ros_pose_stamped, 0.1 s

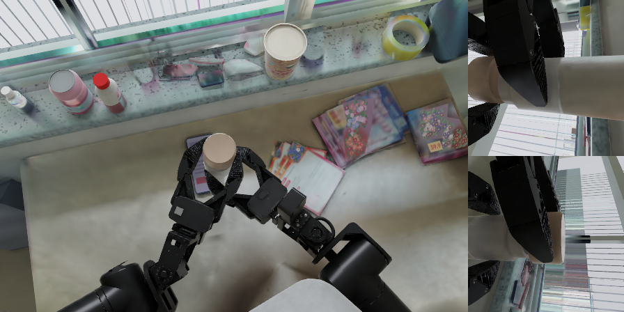R 434 -10 221, 81 57 -12, 57 -82 -1, 63. L 433 -22 306, 79 -58 22, 59 81 1, 62. Camera 190 12 1021, 29 -7 -95, -23 -97 0
right_pose: {position: {x: 0.4340, y: -0.0101, z: 0.2212}, orientation: {x: -0.714, y: -0.222, z: -0.633, w: 0.201}}
right_gripper: {position: 0.0632}
left_pose: {position: {x: 0.4332, y: -0.0221, z: 0.3057}, orientation: {x: 0.196, y: 0.594, z: -0.241, w: 0.742}}
left_gripper: {position: 0.0619}

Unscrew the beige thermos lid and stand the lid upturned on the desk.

right_pose: {position: {x: 0.4340, y: -0.0105, z: 0.2205}, orientation: {x: -0.715, y: -0.223, z: -0.632, w: 0.200}}
right_gripper: {position: 0.0496}
left_pose: {position: {x: 0.4344, y: -0.0214, z: 0.3130}, orientation: {x: 0.195, y: 0.593, z: -0.240, w: 0.743}}
left_gripper: {position: 0.0497}
